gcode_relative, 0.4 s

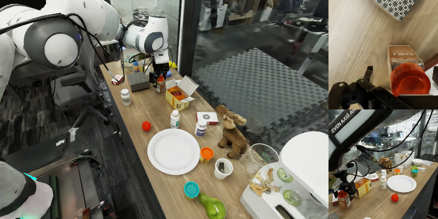R 661 326 66, -1 0 -100, 87 50 -1, 83. Camera 342 -364 644, 31 62 -72, 89 -45 0

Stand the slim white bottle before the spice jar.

G91 G1 X-0.1 Y-3.0 Z38.6 A0.1 B0.0 C2.2 S82.6
